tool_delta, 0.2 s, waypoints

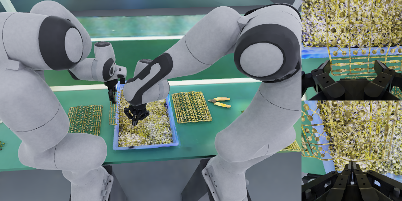R -81 745 468, -21 94 -27, 98 22 2, 1. L -208 756 646, 0 100 -6, 8 -6 -100, 85. Camera 858, 0 77 63, 100 0 0

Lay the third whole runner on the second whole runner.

R508524489502502500499 L531506502498500500499
